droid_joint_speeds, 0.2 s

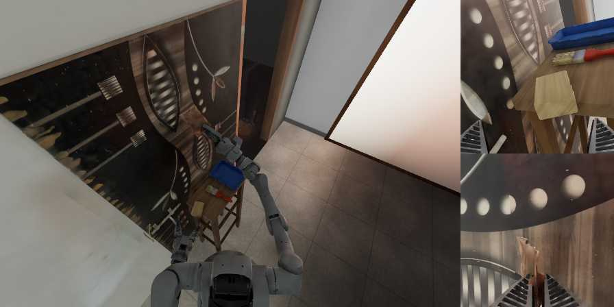R joints -6 -7 -25 -100 136 -13 -23, 636 170 245, 50 77 40, 22 34 -92, 10. L joints 148 -4 -10 -166 9 -2 -5, 284 261 -208, 93 0 -36, -11 -95 -28, 119. Camera -61 13 906, 62 2 -78, 4 -100 1

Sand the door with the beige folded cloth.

[0.21, 0.19, -0.24, 0.66, -0.20, -0.13, 0.45, 0.97, 0.00, 0.00, 0.00, 0.00, 0.00, 0.00, 0.00, 0.01]
